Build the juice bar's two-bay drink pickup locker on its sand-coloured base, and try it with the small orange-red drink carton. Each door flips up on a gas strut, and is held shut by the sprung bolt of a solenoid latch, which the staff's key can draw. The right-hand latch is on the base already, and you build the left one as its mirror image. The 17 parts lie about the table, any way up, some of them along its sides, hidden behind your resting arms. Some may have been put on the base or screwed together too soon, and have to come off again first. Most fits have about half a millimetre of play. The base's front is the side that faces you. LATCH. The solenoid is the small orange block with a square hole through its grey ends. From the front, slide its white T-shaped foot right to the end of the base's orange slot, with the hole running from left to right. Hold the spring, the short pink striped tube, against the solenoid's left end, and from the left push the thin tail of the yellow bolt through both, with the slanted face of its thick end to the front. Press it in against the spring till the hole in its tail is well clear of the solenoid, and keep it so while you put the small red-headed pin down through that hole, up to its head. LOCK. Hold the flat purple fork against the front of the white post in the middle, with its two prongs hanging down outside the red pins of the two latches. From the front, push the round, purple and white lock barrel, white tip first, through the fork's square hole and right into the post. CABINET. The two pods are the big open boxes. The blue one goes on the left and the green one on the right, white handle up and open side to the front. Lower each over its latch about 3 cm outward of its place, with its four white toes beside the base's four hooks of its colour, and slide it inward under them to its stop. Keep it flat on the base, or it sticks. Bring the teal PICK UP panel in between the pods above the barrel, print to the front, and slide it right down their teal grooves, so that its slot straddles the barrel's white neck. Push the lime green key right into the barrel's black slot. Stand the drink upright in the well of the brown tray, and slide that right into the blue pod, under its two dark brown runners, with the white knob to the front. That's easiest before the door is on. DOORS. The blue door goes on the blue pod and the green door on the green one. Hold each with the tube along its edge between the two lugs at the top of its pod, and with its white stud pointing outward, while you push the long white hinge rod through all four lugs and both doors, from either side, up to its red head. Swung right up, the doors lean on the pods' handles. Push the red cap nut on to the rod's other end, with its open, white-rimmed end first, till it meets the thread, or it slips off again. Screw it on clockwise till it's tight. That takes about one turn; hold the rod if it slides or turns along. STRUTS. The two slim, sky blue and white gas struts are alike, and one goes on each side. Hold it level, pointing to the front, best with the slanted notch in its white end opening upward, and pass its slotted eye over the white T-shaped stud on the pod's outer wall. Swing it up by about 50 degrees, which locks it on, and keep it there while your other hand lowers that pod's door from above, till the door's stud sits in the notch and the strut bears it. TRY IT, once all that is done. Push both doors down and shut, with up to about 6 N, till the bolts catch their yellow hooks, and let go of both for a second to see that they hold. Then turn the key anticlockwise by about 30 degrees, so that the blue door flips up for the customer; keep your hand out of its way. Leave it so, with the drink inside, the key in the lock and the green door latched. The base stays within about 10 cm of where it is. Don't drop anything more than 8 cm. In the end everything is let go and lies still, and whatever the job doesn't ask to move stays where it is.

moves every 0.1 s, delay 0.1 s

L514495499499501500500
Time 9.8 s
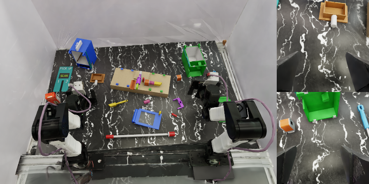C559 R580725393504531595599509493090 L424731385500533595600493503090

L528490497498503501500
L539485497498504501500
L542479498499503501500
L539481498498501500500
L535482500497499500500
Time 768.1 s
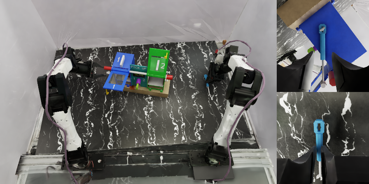C559 R593735404465588532592539494011 L451711408575559530517440578033

R452464497512503529490
R453464499512503530490
R453464499512502530490
R453464499512502530490
R453464499512502530490
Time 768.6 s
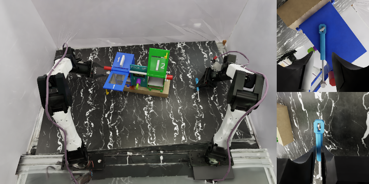C559 R578734397442572538574566489011 L451711408575559530517440578033

R451462499513501530490
R451461500514501530490
R452460501514501530490
R455460502515501529490
R458459503515501528490
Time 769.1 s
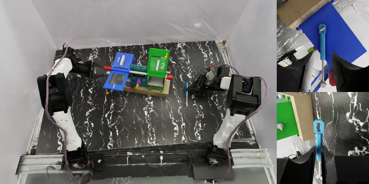C559 R563733391426552543551585486011 L451711408575559530517440578033

R462458504516500526490
R466457505516500524490
R470458507516499522490
R473464505514499520490
R480471505512498515490
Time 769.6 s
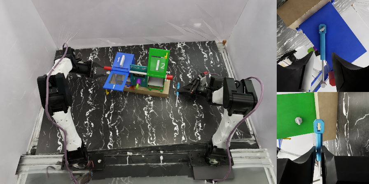C559 R549728387417525551523597489011 L451711408575559530517440578033

R482474503511498512490
R485473505511498510490
R485477503510498508490
R487482502508498507490
R488485504507499504490
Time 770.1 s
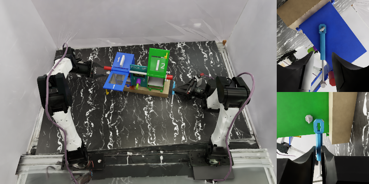C559 R543724386415512551510599493011 L451711408575559530517440578033

R490486507507500503490
R489488508506500501490
R489490508506500501490
R492492508505500500490
R495493508505501500490
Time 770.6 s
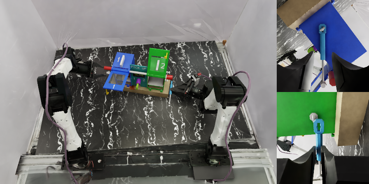C559 R540723386414509550507600495011 L451711408575559530517440578033

R498493508505501500490
R498492508505501500490
R498493507505500500490
R498493506504500500490
R498494506504500500490
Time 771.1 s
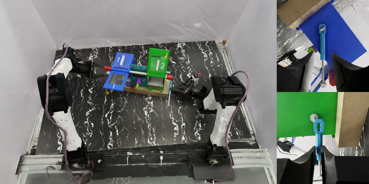C559 R540722386414508551507600496011 L451711408575559530517440578033

R499494506504500500490
R499495506503500500490
R500496505
R500499502
hold
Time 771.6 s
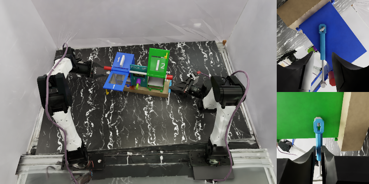C559 R539721388414506551507600499011 L451711408575559530517440578033

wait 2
R498500500
R497500500
R495500500
R494500501
R494500501499501499490
R495500502
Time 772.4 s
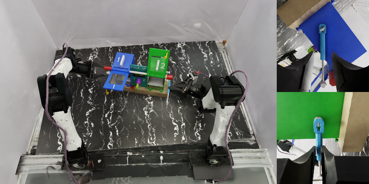C559 R537721388414507551507600499011 L451711408575559530517440578033

R497500502
hold
hold
hold
hold
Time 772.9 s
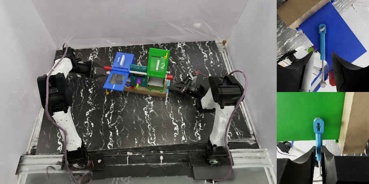C559 R536721388415507552507600499011 L451711408575559530517440578033

hold
R500498500
R500497500
R500496500
R500495500
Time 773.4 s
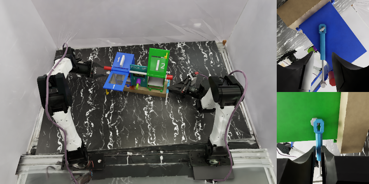C559 R536722388415509552508600496011 L451711408575559530517440578033

R500496500
R500498500
hold
hold
hold
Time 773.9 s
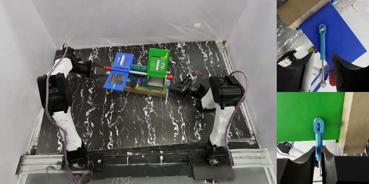C559 R536721388415508552508600498011 L451711408575559530517440578033

R499500500
R497500500
R496500500500501501490
R495500501
R495500502
R495500501
R496500501
R498501500
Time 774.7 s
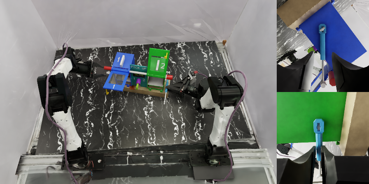C559 R535721388415508553508600499011 L451711408575559530517440578033

hold
hold
hold
R498500500
R496501501
R494501501
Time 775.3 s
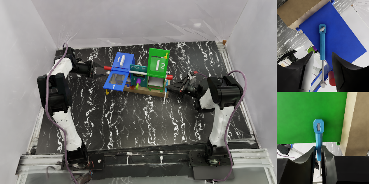C559 R534721389415508553508600498011 L451711408575559530517440578033

R492501502
R495501502
R497501502
R498501501
R498501501
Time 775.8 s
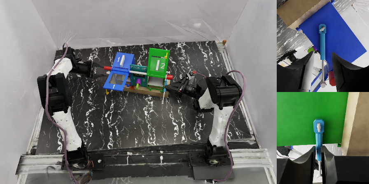C559 R533721389416508553508600498011 L451711408575559530517440578033

R498501501
R498501501
R498501501
R498500500
hold
hold
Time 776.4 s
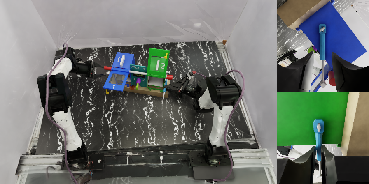C559 R533721389416507553507600498011 L451711408575559530517440578033

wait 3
R501499500497499505490 L494489492498500498500
R504498501493498510490 L488479484497499495500
R504495501487498511490 L484467476497499493500
R505493501481500510490 L482456472499499491500
R505492501477501508490 L487449470502501490500
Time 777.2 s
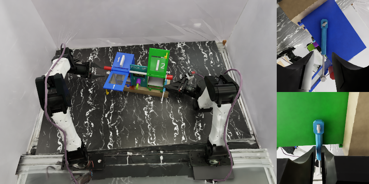C559 R532720389414504550499600491011 L448706404576558530513442580033

R506492502474501506490 L494450469504503489500
R506494502478501505490 L500462474503504491500
R506494503477501505490 L508463479508507492507
R506493503476501505490 L516462482514509494507
R506495503480502504490 L515468487513508495505
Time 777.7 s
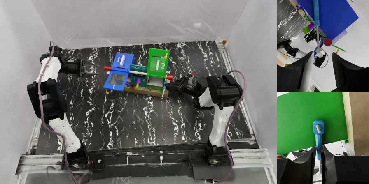C559 R532718390413510547494595468011 L446692397580551532511435575039

R506494503478502504490 L520466490517509497500
R506494504476502504490 L524468494520509498500
R507493505472502505490 L527470498524510499500
R507493505471502505490 L530469500527511499500
R507494506470502506490 L530471501527511499500
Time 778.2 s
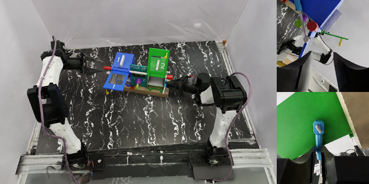C559 R533716390412517544491585449011 L453682396583545534518422560040

R507494506470503506490 L529474502527510500500
R507494506470503505490 L528476503527510500500
R507495506469503505490 L528475503527510500500
R507497505476504503490 L527474503527510500500
R506498504483504502490 L527474503528510501500
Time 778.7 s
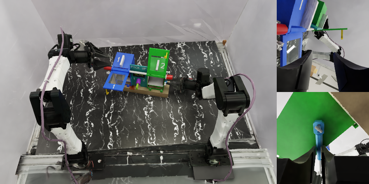C559 R533714392410524535487563424011 L466672397586535536526408529040

R506499502489504501490 L528472503529510501500
R506500502492504500490 L528470504530510502500
R506500501493504500490 L528467505531510502500
R506500501494504500490 L527465506533509502500
R506500501494504499490 L526466507533509502500
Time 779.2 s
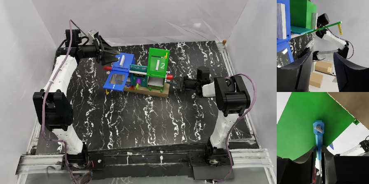C559 R533713393409525534487560421011 L477663398590527533529404499040

R506500501494504499490 L526469507532509502500
R506500501494504499490 L526469508532508503500
R506500501495504499490 L527472510532508503500
R506500501495504499490 L527478512531507503500
R506500501495504499490 L527484516529507503500
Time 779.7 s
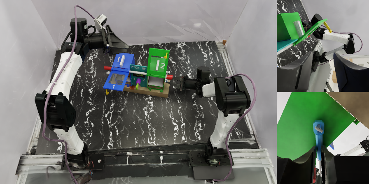C559 R533713393409525534487559421011 L488650397594518529528412463040

R506500501495504499490 L527487518528506504500
R506500501495504499490 L527487518528506504500
R506500501495504499490 L527488516528505504500
R506500501495504499490 L527490514528505504500
R506500501495504499490 L526497514527505505500
